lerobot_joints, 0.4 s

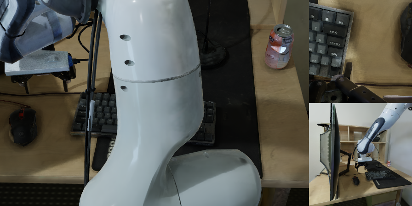R joints 18 23 14 -122 -11 145 32, 484 310 103, 1 -1 -100, -13 99 -1, 88. Camera -409 3 985, 70 4 -71, 5 -100 0
{"j1.pos": 18.5, "j2.pos": 23.0, "j3.pos": 14.3, "j4.pos": -121.9, "j5.pos": -11.2, "j6.pos": 144.5, "j7.pos": 31.9, "grip.pos": 100}

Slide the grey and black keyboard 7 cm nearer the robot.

{"j1.pos": 6.6, "j2.pos": 18.3, "j3.pos": 11.8, "j4.pos": -128.7, "j5.pos": -6.0, "j6.pos": 147.0, "j7.pos": 20.2, "grip.pos": 99}
